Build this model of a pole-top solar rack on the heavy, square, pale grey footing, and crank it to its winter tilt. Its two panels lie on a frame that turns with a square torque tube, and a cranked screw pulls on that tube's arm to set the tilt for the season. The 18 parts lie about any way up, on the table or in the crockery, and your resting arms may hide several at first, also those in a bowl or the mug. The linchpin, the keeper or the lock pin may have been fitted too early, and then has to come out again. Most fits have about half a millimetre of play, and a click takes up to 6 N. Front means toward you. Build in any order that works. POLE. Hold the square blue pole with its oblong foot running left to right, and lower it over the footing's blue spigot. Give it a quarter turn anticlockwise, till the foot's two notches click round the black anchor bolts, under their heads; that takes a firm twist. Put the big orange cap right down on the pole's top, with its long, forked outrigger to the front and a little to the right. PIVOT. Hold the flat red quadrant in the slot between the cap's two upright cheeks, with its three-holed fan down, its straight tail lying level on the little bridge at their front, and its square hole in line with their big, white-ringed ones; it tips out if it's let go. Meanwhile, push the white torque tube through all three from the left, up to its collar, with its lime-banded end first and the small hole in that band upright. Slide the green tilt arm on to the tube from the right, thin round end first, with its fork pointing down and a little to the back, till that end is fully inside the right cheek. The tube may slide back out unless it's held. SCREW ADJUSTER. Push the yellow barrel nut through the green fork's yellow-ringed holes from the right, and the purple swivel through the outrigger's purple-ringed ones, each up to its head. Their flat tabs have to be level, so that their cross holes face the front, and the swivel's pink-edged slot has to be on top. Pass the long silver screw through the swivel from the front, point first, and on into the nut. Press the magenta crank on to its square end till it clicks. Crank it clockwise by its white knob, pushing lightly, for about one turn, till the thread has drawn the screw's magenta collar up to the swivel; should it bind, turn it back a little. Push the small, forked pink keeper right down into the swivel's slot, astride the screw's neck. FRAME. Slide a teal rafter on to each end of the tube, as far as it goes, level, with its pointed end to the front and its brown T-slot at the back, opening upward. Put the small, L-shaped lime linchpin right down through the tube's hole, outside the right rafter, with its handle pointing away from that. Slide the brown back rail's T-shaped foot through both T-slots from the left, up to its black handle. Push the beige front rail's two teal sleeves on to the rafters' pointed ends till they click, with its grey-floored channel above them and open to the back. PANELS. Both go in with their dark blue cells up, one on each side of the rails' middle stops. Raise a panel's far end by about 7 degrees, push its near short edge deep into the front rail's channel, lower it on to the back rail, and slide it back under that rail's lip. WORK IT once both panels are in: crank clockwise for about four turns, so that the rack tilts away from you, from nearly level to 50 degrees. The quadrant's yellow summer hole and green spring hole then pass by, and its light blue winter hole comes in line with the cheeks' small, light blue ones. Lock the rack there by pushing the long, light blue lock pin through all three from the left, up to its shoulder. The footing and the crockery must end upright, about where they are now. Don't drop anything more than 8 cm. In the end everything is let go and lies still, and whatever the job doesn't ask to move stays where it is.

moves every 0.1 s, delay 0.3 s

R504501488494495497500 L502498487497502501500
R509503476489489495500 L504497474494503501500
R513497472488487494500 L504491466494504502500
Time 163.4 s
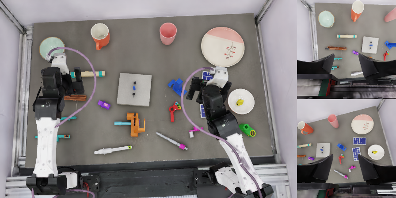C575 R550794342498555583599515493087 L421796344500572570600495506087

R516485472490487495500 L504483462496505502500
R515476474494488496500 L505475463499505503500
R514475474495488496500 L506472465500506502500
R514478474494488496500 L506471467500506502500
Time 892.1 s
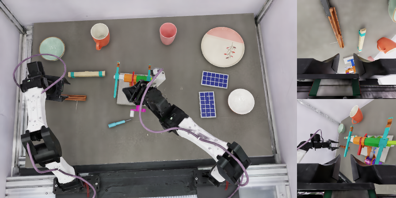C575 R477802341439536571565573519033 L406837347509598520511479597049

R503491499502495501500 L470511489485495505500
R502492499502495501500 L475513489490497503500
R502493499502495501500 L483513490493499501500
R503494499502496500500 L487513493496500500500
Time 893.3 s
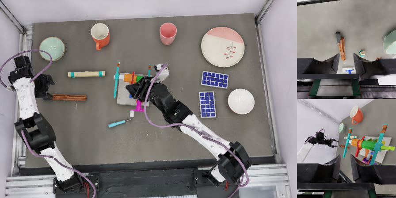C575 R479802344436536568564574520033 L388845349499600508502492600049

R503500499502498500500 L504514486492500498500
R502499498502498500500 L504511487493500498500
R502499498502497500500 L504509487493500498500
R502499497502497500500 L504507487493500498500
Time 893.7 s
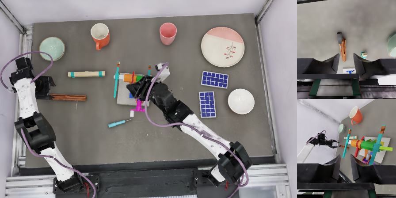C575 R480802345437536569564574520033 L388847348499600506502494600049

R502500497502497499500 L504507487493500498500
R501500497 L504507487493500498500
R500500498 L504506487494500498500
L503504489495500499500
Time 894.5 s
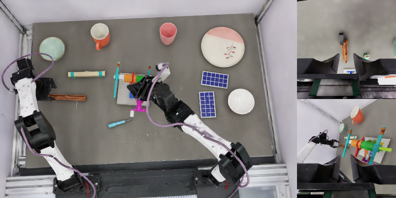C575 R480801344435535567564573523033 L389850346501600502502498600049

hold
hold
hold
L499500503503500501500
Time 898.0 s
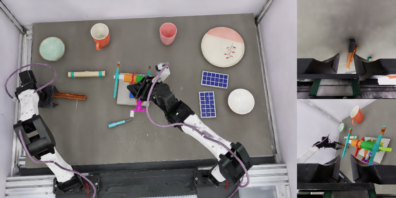C575 R480802344435535567564573523033 L389859344501599516503484599049

L501498498
L501498497
L501499496
L501499496
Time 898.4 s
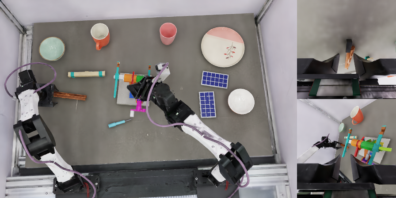C575 R480802344435535567564573523033 L389859346500598519503481598049

L501499496
L501498497
L501498497
L501498498
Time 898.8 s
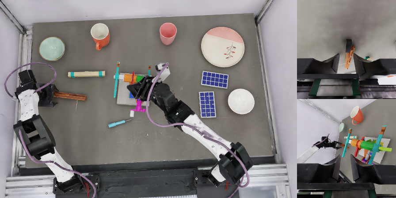C575 R480802344435535567564573523033 L389859346501598519503481598049

hold
L500498501
L499498501
L499498502
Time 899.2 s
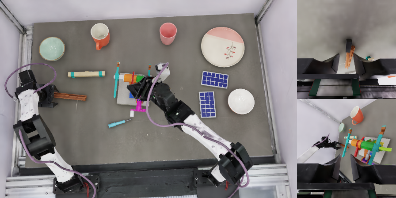C575 R480802344435535567564573523033 L389859345501598517503483598049

L498498502501500501460
L499498502501500501460
L499498502501500501462
L499498502501500500476
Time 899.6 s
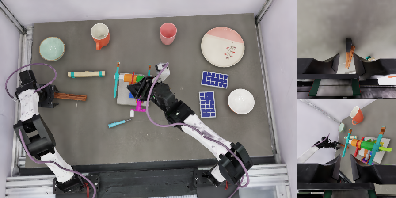C575 R480802344435535567564573523033 L390859345501599517503483599038

L499498502501500500476
L499498502501500500476
L499498502
L499498502
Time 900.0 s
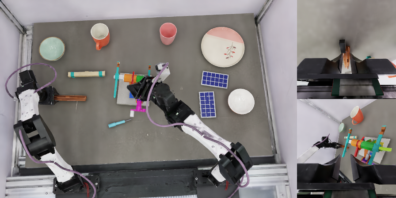C575 R480802344435535567564573523033 L390859345501598517503483598025

L498498502
L498498502
L498498502
L499498502
L499498502
L499499501
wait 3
L502485499
L505471498499500498490
L506461507507500498490
L507459516515500499490
L511469516518501498490
L514480517520502497490
L518491515518502496490
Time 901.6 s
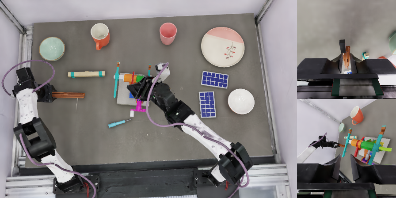C575 R480802344435535567564573523033 L389848347499597524503476597025

L519496514518503496490
L518493516519503496490
L517489517520503497490
L516486519521502497490
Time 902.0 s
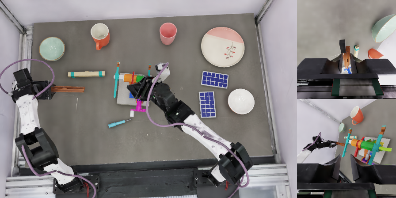C575 R480802344435535567564573523033 L392841351499591541503459591025

L516485519522503498490
L517486519522503497490
L517486518522503497490
L516484519522503497490
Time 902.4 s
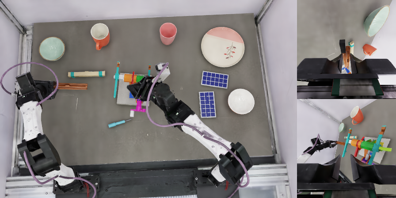C575 R480802344435535567564573523033 L395836354500583556504444583025

L516483519522503498490
L516482518523504498490
L516481517523504498490
L517481517523504498490
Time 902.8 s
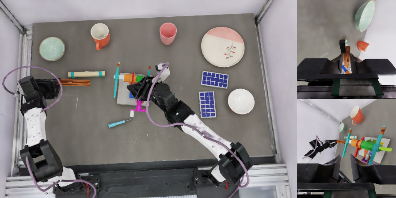C575 R480802344435535567564573523033 L398832356500574568504432574025

L517479517524504498490
L517478516524504499490
L516478515524504499490
L516477514524504499490
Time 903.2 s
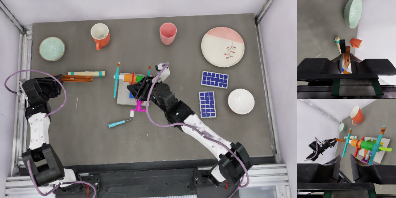C575 R480802344435535567564573523033 L402827360502559581505419559025

L516476513524504499490
L516476512524504499490
L516476511523504500490
L516477510523504500490
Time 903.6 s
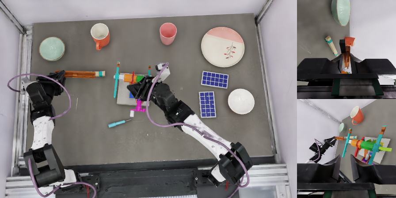C575 R480802344435535567564573523033 L405824363502546589505411546025

L516481509522504500490
L515485508521503499490
L514489508520503499490
L513493508518502499490
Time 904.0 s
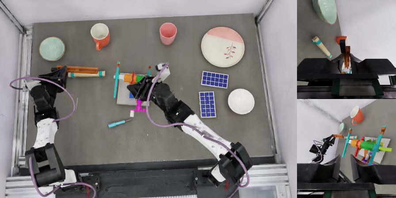C575 R480802344435535567564573523033 L409815366504526597507403525025

L512494507518501499490
L514495510515500499490
L516497512512499498490
L521498512508498499490
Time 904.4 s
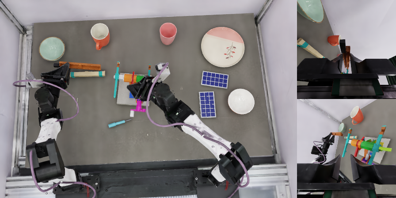C575 R480802344435535567564573523033 L413811369507510599506401510025

L521497511505498499490
L519495509504498500490
L511495508504498500490
L507496506504498500490
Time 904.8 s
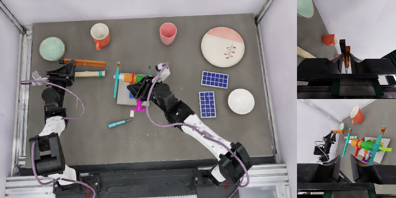C575 R480802344435535567564573523033 L420811372507504600505400504025

L507497504503499500490
L509498503503501500490
L510498502503501500490
L510498501503502500490
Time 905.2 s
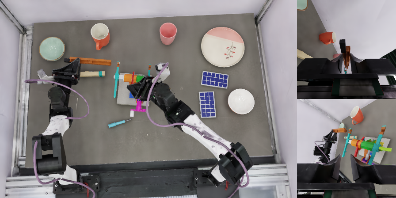C575 R480802344435535567564573523033 L423810373507503600505400503025

L510497501503502500490
L510497501504502500490
L508497501504501500490
L505497501504501500490
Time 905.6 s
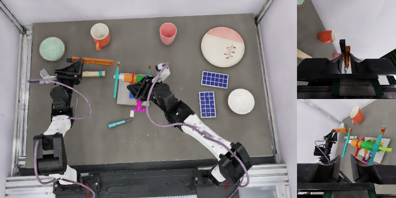C575 R480802344435535567564573523033 L426810373508503600505400503025

L503498501504500500490
L501497501504500500490
L501497501504500500490
L501497501504500500490
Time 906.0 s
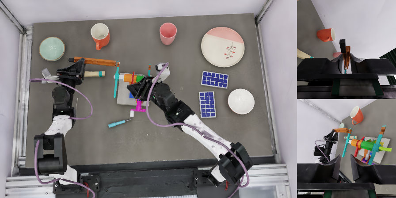C575 R480802344435535567564573523033 L428810373509503599505400503025

L501497501503500500490
hold
L501502501
L501504501
L500505501
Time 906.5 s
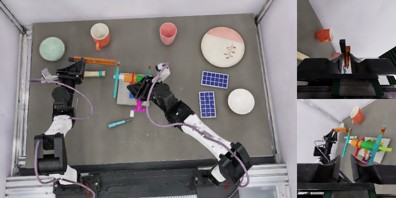C575 R480802344435535567564573523033 L428808373509500600505400500025

L500503500
hold
hold
hold
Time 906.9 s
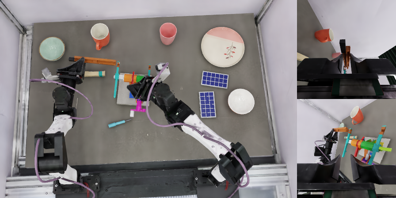C575 R480802344435535567564573523033 L428809373509500600505400500025

L500500499501500500490
L500499498503499500490
L500500497503499499490
L501502496503499499490
L502508496
L503512496
L502511496
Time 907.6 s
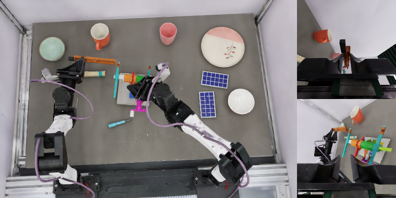C575 R480802344435535567564573523033 L428807373509497600505400496025

L501509497
L500506497
L500505498
L500506498
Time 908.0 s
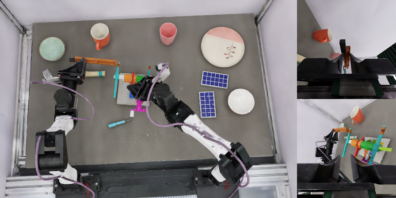C575 R480802344435535567564573523033 L429809373508496600505400496025

L500507498
L500507498
L500505499
L500502499
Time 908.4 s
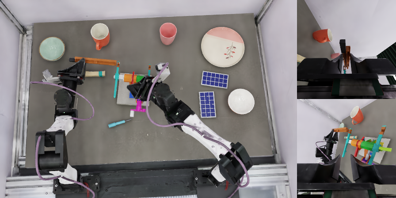C575 R480802344435535567564573523033 L429809372508495600505400495025

hold
hold
hold
L502498500
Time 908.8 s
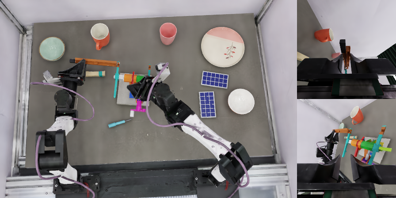C575 R480802344435535567564573523033 L429810372508497600505400496025

L503498500
L505498500
L506498499
L506498499
L506498499
L505497499
L505497499
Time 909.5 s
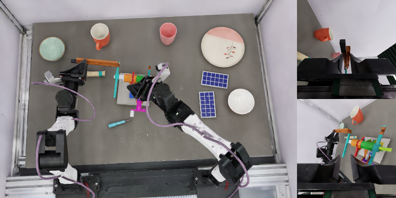C575 R480802344435535567564573523033 L431811372509497600505400496025

L506497499
L507497499
L505497499
L502497499
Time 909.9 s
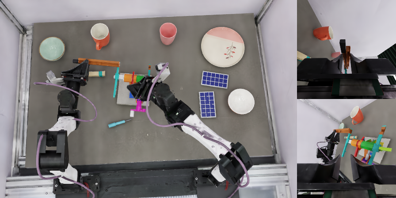C575 R480802344435535567564573523033 L433811372509497600504400497025

L499497499
L499497499
L500496499
L500496499
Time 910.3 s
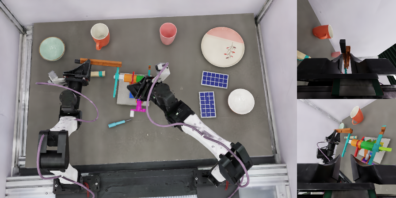C575 R480802344435535567564573523033 L434811372509497600504400497025

L500496499
L500496499
L500496499
L500496499
L500498500
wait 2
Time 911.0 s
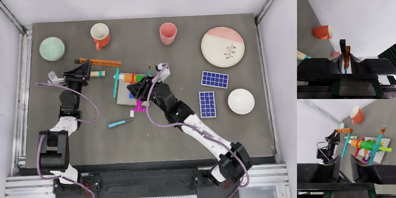C575 R480802344435535567564573523033 L434810372508497600504400496025

hold
L505499500501499500490
L508498500502499499490
L509498500503499499490
L508499499
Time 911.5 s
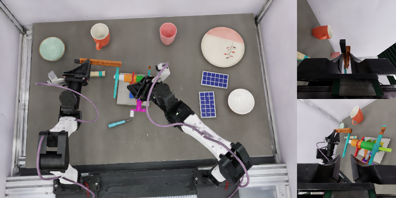C575 R480802344435535567564573523033 L434810372508496600505400496025

L505500500
L507501500501500500490
L508502500
L508502500
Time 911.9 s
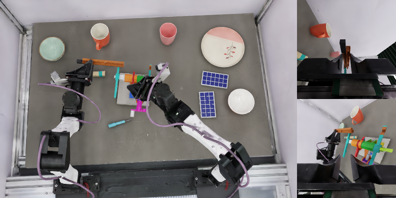C575 R480802344435535567564573523033 L437810371508495600505400495025

L505502501
L503502501
L501502501
L501502501
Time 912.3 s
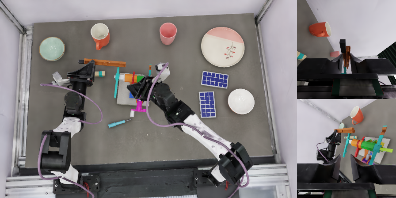C575 R480802344435535567564573523033 L439809371508495600505400495025

L501502501
L501502501
L501502501
L501502501
L501503501
L500503501
L500502501
L500502501
